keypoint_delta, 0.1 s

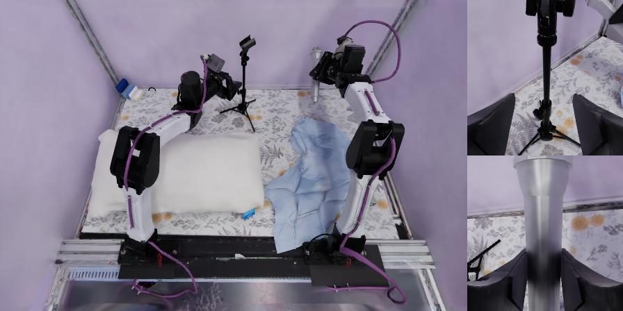R 311 650 751, -21 41 89, 93 37 5, 33. L -16 608 678, 70 -4 71, 71 0 -70, 61. Camera 855, -2 86 51, 100 2 0

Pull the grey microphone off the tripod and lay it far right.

R506524506525542484465512483 L470481464501518502492518505
